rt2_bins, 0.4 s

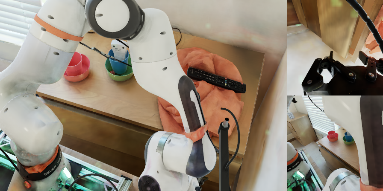R 246 -445 -18, 68 -31 -67, 72 11 69, 78. Camera -303 -469 1059, 54 25 -80, 42 -91 0

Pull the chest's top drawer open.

0 143 126 105 147 92 142 29
